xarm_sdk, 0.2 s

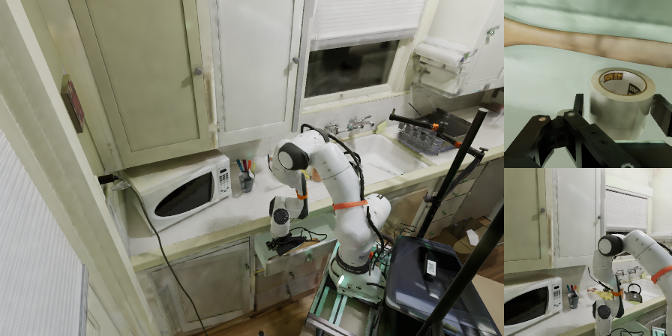R 355 -118 -155, 11 -27 -96, 54 83 -17, 68. Camera -9 792 1095, 40 -69 -60, -87 -50 0
arm.set_servo_cartesian([355.1, -118.4, -155.5, -170.1, 13.7, 149.5])
arm.set_gripper_position(652)

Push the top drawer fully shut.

arm.set_servo_cartesian([351.9, -114.2, -141.1, -170.1, 13.7, 149.5])
arm.set_gripper_position(648)
